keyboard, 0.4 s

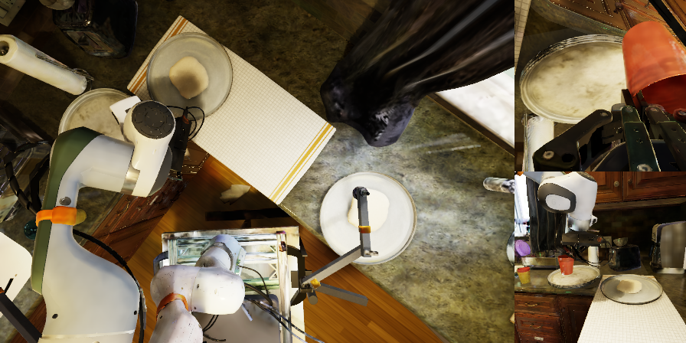R -399 672 80, -56 82 -4, -17 -16 -97, 4. Camera 900, -7 100 1, 100 7 0

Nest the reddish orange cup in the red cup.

> a43 s16 q2 x4
